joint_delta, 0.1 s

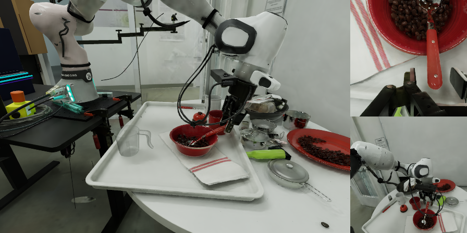R joints -3 58 -8 -70 2 112 -24, 673 -120 90, -26 -6 -96, -28 96 1, 46. Camera 636 -673 362, -22 89 -41, 97 25 0

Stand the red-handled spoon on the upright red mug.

R502497498487502510511499
